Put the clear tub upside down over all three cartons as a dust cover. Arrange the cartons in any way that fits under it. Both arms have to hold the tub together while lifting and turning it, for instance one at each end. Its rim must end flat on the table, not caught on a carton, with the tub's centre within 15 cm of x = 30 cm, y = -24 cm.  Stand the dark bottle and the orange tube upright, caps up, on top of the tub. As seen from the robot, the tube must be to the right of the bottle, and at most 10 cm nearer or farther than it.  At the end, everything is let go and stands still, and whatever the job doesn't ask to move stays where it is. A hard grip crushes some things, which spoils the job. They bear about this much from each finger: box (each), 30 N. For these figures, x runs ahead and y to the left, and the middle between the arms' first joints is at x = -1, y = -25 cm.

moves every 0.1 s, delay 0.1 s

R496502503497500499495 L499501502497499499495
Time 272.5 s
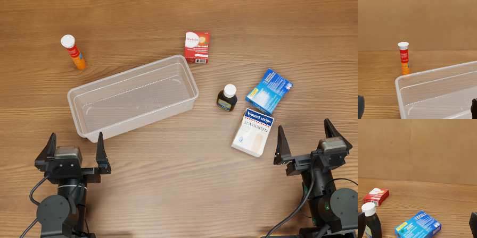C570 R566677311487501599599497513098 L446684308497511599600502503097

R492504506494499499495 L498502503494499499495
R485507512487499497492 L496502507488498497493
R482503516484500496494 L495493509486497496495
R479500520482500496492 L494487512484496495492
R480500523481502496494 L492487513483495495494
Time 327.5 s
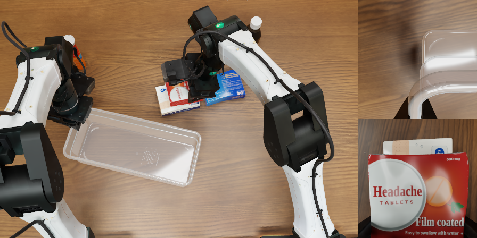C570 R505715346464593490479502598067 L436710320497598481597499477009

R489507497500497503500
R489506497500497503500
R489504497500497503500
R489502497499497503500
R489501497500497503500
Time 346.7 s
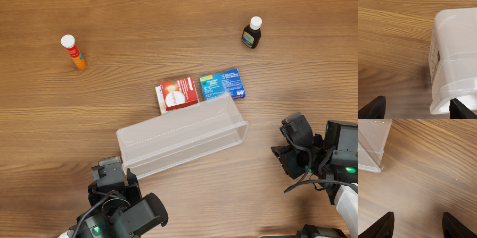C570 R564713308461582542580508559044 L463705289487569571598497521055

R498474516510459505491 L520491483482536490490
R495478520511461504493 L521489483484540489494
R481485525510463504491 L524487483486543489492
R471490529508466505493 L528484482488547487495
R462495529504468505490 L531483486492550484491
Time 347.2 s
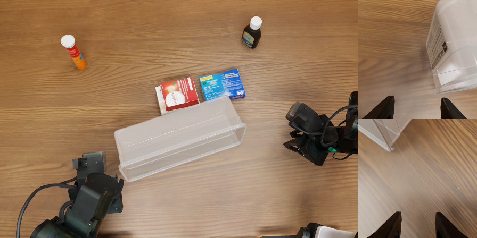C570 R566711313448583518548512587030 L458702285507582557599489504041

R458497528501470505493 L531482492495551481493
R459498527500472505491 L529486501499552479491
R460499527500473504493 L526487510504552477494
R464498525499474504490 L520488518508549476491
R467497523499473504493 L514487524512546476493
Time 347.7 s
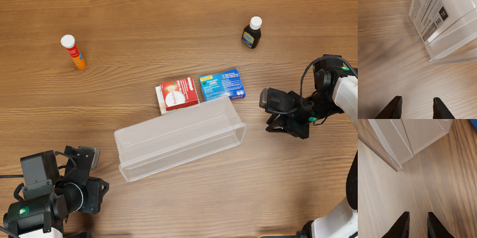C570 R554714322447584489513521597015 L456706283538588528591469474026

R470496521500473504493 L508488529515541476490
R471497521501473504500 L504490531516537477493
R472497520500473504491 L508492534516534478490
R472498520500473503494 L512495536516531478493
R475498517501478504500 L518497536515528478493
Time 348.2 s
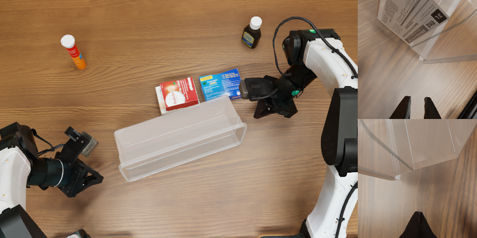C570 R548715329458584464481530593000 L453710290564577502564448444011

R477498513502484505500 L521497535514524479500
R481497508502490505500 L522495531513519481500
R482497505502494506500 L521494528512514482496
R482497503501497506500 L520493526510511483500
R482496502501499506500 L520493525509510483500
